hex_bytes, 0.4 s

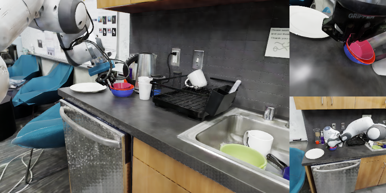R -183 280 1100, 33 91 25, 93 -36 9, 14. Camera 323, 1 28 96, 100 -4 0

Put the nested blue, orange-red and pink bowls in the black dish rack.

75F7FD4C5800800800FFF
